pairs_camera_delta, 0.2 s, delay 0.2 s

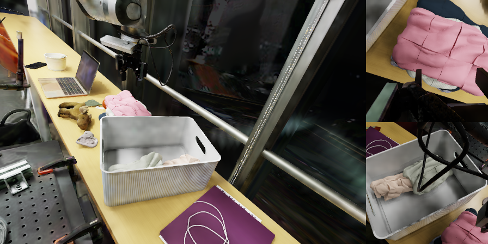R -225 -171 784, -19 84 51, -88 -37 29, 72. Camera 548, 21 -84 -49

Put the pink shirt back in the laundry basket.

position x=+22 y=-10 z=+10 rotation rx=+0.7 ry=-8.5 rz=-3.9 grip=+1
